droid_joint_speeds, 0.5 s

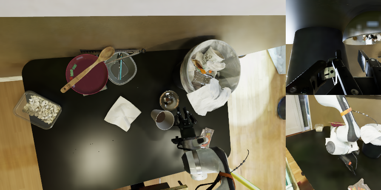R joints -4 41 -24 -122 145 127 -151, 617 -254 98, 88 0 -47, 2 100 4, 34. Camera 760 121 840, -6 -20 -98, -5 -98 21

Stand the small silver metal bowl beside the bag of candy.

[0.05, 0.21, -0.01, 0.26, 0.08, 0.07, 0.08, 0.61]
